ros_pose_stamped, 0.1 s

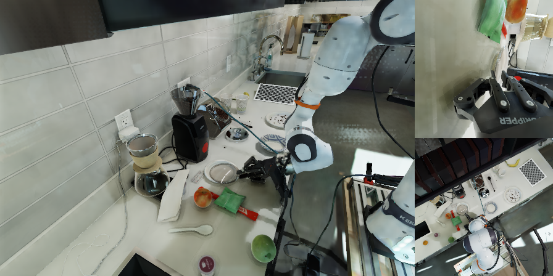R 515 -42 31, 86 17 -48, 48 8 88, 22. Camera 348 574 640, 39 -74 -55, -90 -44 -3
pose: {position: {x: 0.5152, y: -0.0422, z: 0.0310}, orientation: {x: 0.551, y: 0.662, z: 0.394, w: 0.322}}
gripper: {position: 0.0219}

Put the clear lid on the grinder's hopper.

pose: {position: {x: 0.5146, y: -0.0423, z: 0.0309}, orientation: {x: 0.552, y: 0.661, z: 0.394, w: 0.321}}
gripper: {position: 0.0199}
